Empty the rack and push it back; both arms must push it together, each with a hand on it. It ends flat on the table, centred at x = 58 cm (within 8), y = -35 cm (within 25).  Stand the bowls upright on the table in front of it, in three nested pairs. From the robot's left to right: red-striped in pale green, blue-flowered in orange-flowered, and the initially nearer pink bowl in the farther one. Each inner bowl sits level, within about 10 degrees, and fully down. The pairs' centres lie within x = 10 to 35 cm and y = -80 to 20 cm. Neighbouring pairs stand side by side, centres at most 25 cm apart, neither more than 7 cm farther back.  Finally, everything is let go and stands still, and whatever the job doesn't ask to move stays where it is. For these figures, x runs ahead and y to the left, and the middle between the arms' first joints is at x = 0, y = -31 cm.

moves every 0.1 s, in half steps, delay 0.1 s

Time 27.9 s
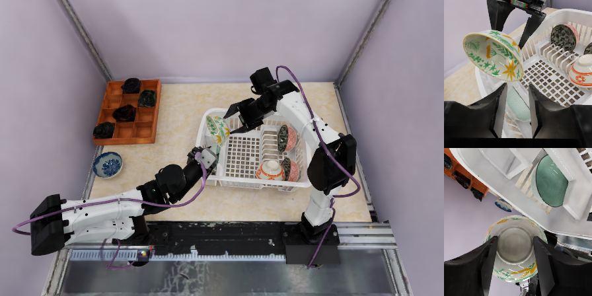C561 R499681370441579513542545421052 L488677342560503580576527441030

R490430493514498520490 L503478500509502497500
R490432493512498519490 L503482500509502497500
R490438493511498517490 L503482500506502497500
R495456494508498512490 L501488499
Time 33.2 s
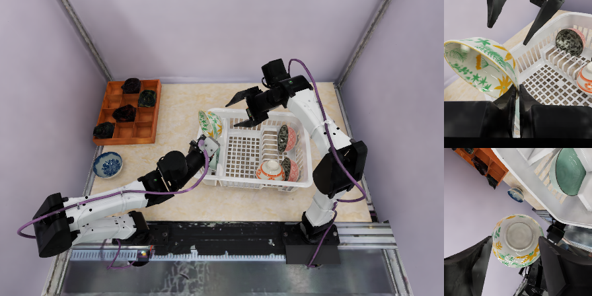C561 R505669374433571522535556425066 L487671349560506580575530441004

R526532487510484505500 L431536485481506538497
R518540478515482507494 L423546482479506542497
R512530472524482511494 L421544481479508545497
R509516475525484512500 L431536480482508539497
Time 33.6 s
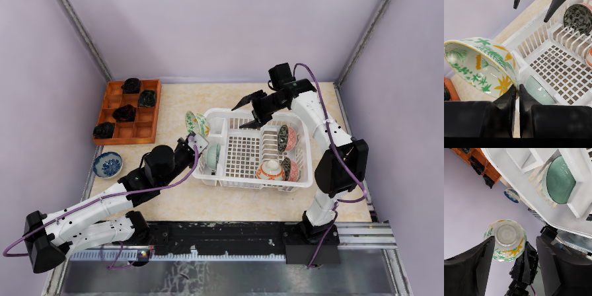C561 R507676372430569518539559429056 L475675348558524578570535438004

R505514476529484514494 L427534481483510541497
R501518480531482515494 L424538478483510541497
R499522479527484511495 L433534481485510536497
R499522479528484512493 L428536480483510538497
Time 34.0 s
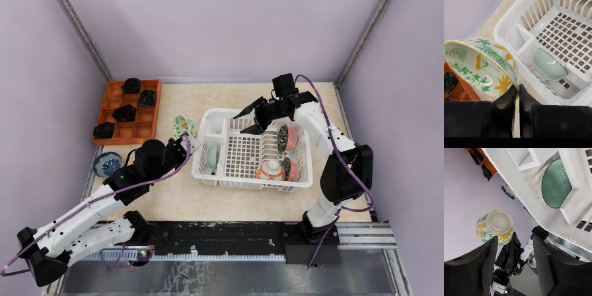C561 R508680368424562520540568439051 L463680346552541575563540434004

R496520479529484514494 L427536478482512539497
R498518477528486512500 L434530483486512535497
R495520477529486514494 L430534481485512536497
R492520477531484515494 L430536478483514538497
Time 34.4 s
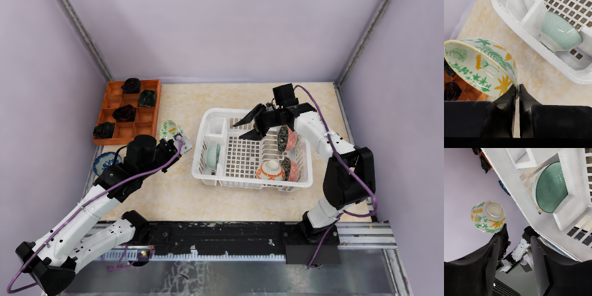C561 R507684366420556521540576449044 L452685345545555570556544430004

R492518477528486512495 L438532481485514534497
R491518479529484514494 L434534483483514535497
R489520477531484515494 L433540481482516536497
R489518477529484514500 L440538483482514533497
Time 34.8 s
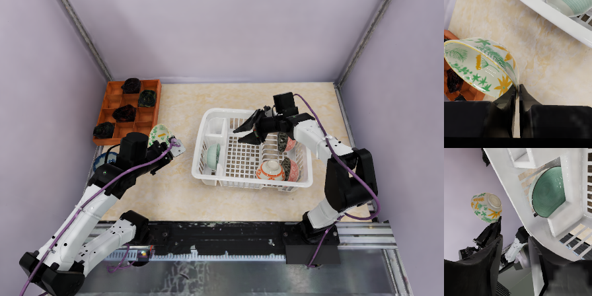C561 R506689364416549522538583459034 L441690343536567565549545426004

R487520474529484514500 L437542483482514536497
R482518475532482514500 L437544483482516536497
R481518474529484514500 L444538484484516532497
R478522471529482514500 L435544484482514533497
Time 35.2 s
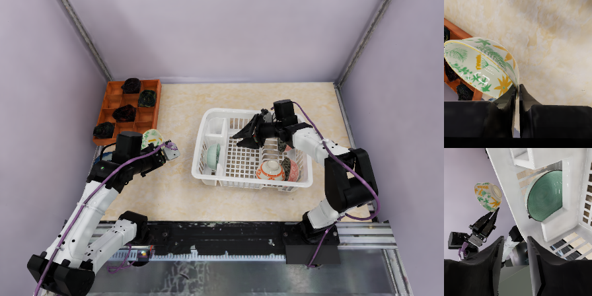C561 R505693361412542521535589471034 L430696342525577558541546421004

R477526472531482515500 L435552481479514536497
R479526475527484513500 L442552483479512533497
R477534478525482512500 L440564480476512536497
R476536481524484511500 L440572477474512536497
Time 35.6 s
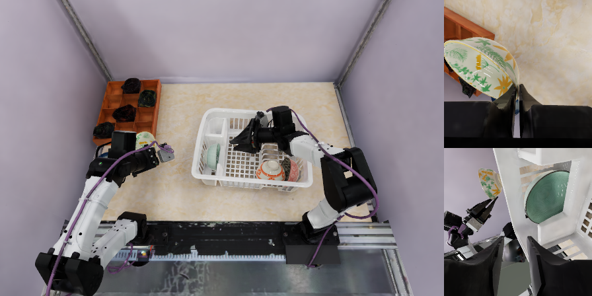C561 R502696359408533520530594484034 L422699343516583553532547418004

R476536481524484511500 L438578473474508536497
R484528480518488508500 L453564476479508528497
R485522484517490506500 L464556479482508525497
R488518487515490505500 L471550484485506522497
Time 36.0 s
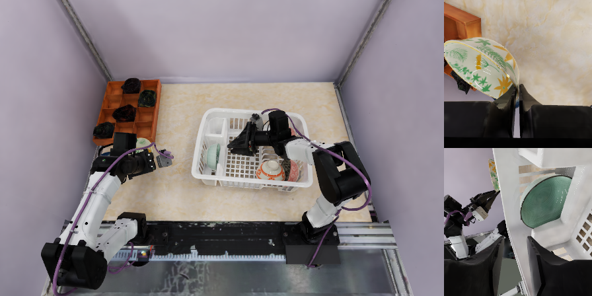C561 R499699358406528518527596493034 L415707341506589546524543413004

R486524485513490505500 L473552487487504521497
R488528484508490503500 L476552484485504519497
R489526483508492503500 L479544484488504517497
R491524481507494502500 L481540485488504517497
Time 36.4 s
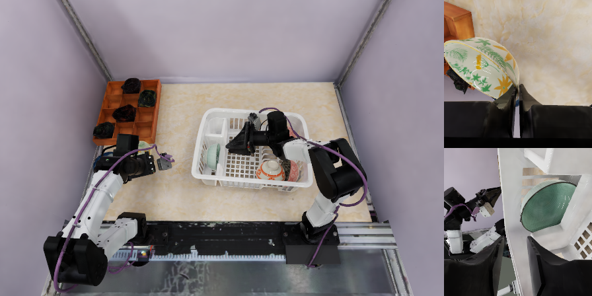C561 R498700358404524516524597500034 L413711340500591542521541411004

R493524481507494502500 L481538485488502514497
R492524483504494502500 L482540484487502515497
R492526483504494502500 L484540483488504514497
R495524483 L485536481488504511497
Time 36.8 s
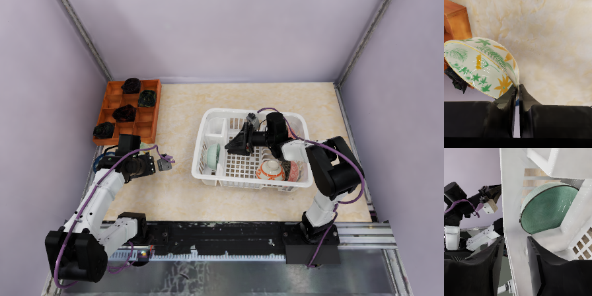C561 R497701358404522515522597504034 L411713341496591541520541411004

R496522482 L489530480490504510497
R498520483 L491526481488504508497
R499520482 L492524480490502507497
R499522482 L492524480490504507497
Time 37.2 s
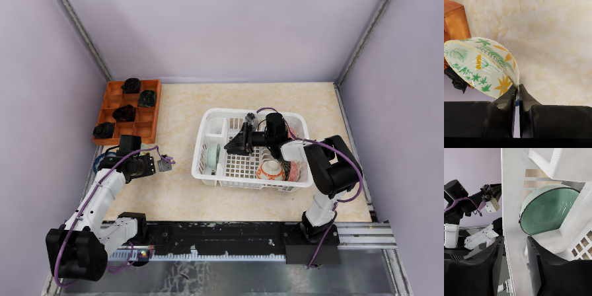C561 R496701358403520515521597506034 L411714341496591541519541411004

R499522482 L494524479490504507497
R499520484 L493522481491502505497
R499512493 L495514486493502504497
R500504497 L497506491
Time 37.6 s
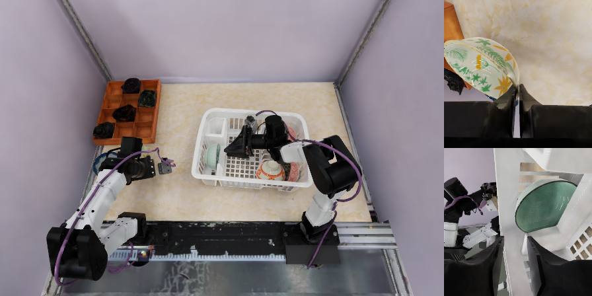C561 R496703356403522513523597504034 L410717339494592538517538409004

L499502496
L500502494
L500502494
L500502494
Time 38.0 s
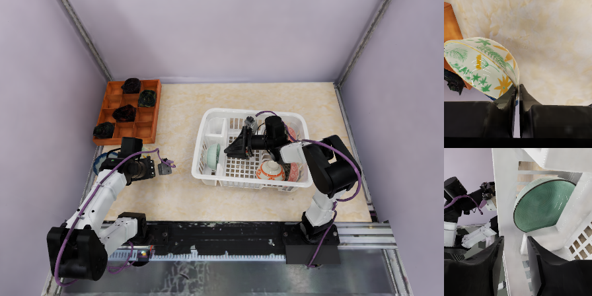C561 R496704356403522513523597505034 L410717339493592538516538409004

L502502496
L502502496
hold
hold
hold
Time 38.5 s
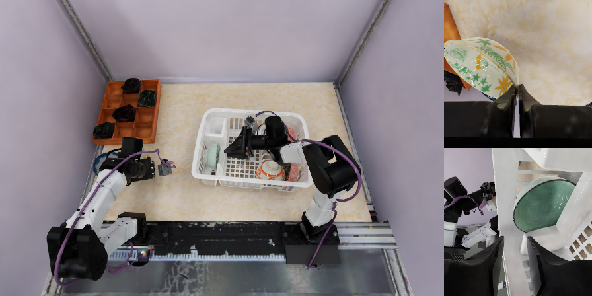C561 R496704356403522513523597504034 L410717338493593537516537409004

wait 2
L501526501503498500497
L503552503506500503497
L504562504507498502497
L503552511510498502497
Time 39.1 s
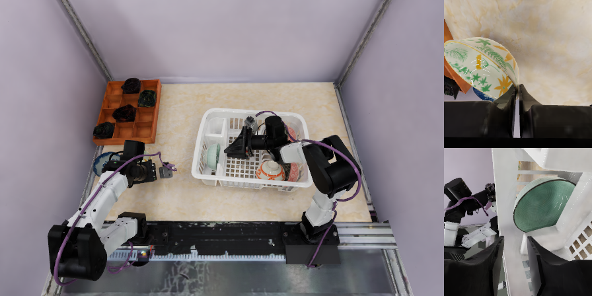C561 R496704356403522513523597504034 L410724335493594534514534407004

L501524527517496500497
L502514528517496500497
L502512517510496499497
L503510511506496497497
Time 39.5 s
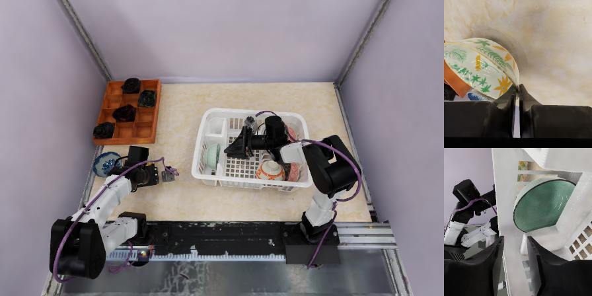C561 R496704356403522513523597504034 L410727338491592539513540409004

L503510506504496496497
L503510503
L504508502
L503508500
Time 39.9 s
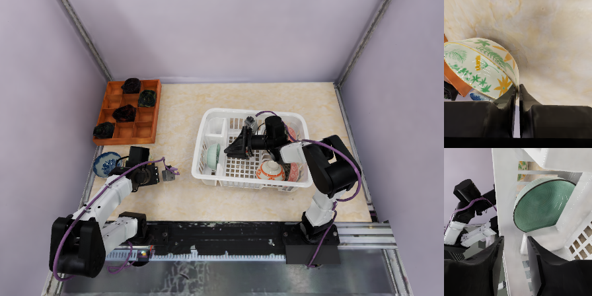C561 R496704356403522513523597504034 L410728339490591540514542410004

L504508499502498496517
L504508499502498496517
L503508497500498497515
L503504497
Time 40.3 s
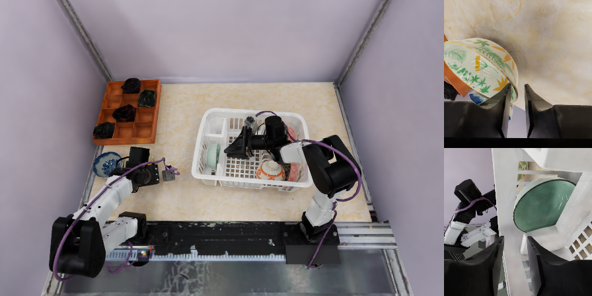C561 R496704356403522513523597504034 L410728339490591541515542410019

hold
hold
hold
L503490494
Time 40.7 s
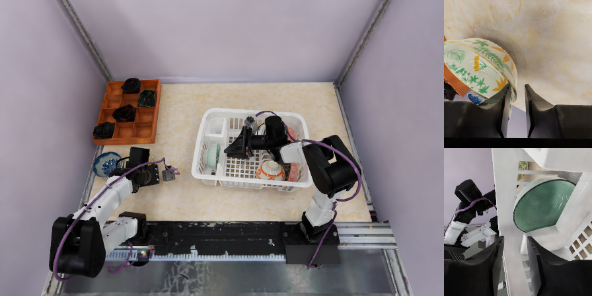C561 R496704356403522513523597504034 L410729339490591541516542411019

L506480489
L506458478
L507438469
L481418468494490497506
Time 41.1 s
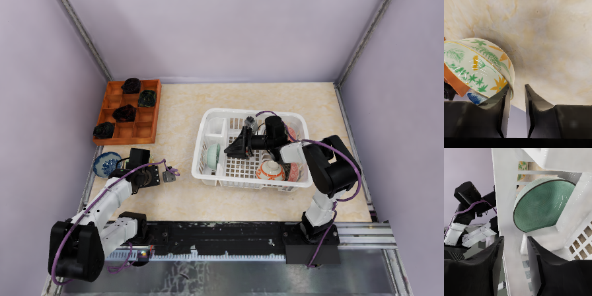C561 R496704356403522514523597504034 L411726336492591541515542411020

L458406471489478497506
L431422477483472497510
L417444479479472495506
L430468481479484495500
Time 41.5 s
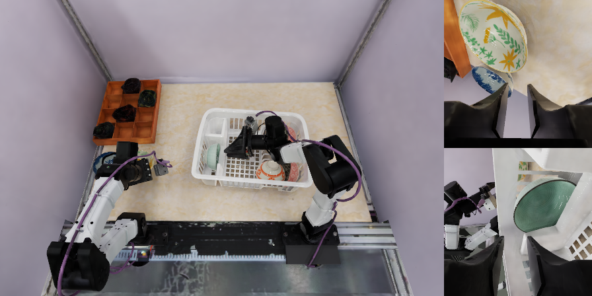C561 R496703356403522514523597505034 L402713335488591539531541414030

L434478491482488495500
L442482503485494495500
L443480510490494495500
L456478512494498497500
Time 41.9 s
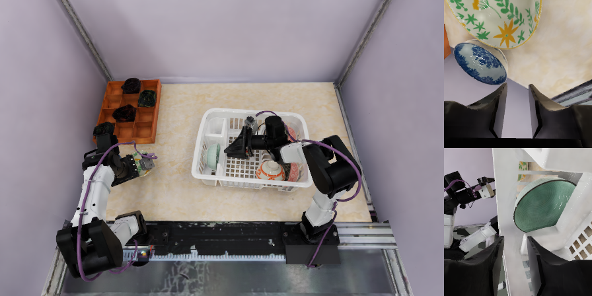C561 R496703356403522514523597505034 L392713334487595527542530414030

L469488513496500498500
L474494513496500498500
L473498515496498498500
L471496516500496500500
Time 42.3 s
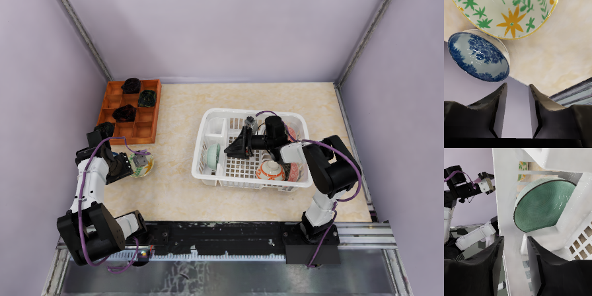C561 R496703356403522514523597505034 L388715334488597522546525415030

L473490520
L475488521504498502500
L477488522
L475490521501498501500
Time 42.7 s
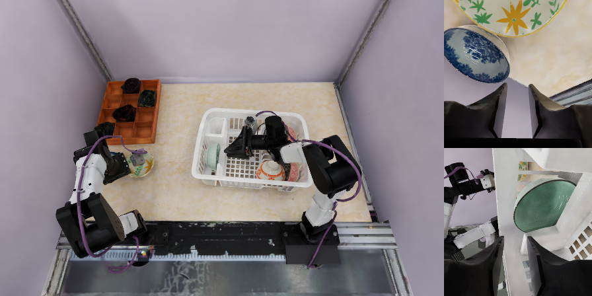C561 R496703356403522514523597505034 L386717334488597520548523416030

L475488521
L480484519
L484480518506502503500
L487478515506502503500
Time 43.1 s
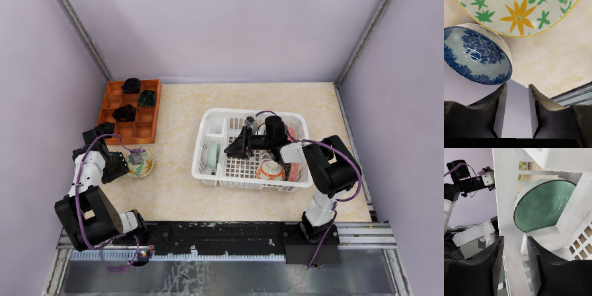C561 R496703356403522514523597505034 L384718335488597519550523416030

L488478514506502503500
L488480514506502503500
L490480512506504503500
L491482511
